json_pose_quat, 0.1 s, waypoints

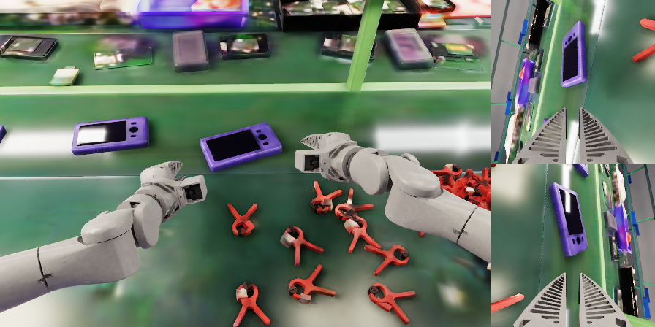R 731 -159 77, 76 26 -60, 62 0 79, 22. L 662 149 75, 83 -9 -56, -56 -20 -80, 22. Camera 28 4 813, 67 -1 -75, -2 -100 0
{"right": {"position": [0.731, -0.159, 0.077], "rotation": [0.223, 0.592, 0.669, 0.390], "gripper": 0.022}, "left": {"position": [0.662, 0.149, 0.075], "rotation": [0.264, -0.671, 0.573, -0.390], "gripper": 0.022}}

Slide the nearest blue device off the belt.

{"right": {"position": [0.744, -0.153, 0.075], "rotation": [0.226, 0.580, 0.679, 0.390], "gripper": 0.014}, "left": {"position": [0.674, 0.145, 0.074], "rotation": [0.270, -0.662, 0.584, -0.384], "gripper": 0.014}}
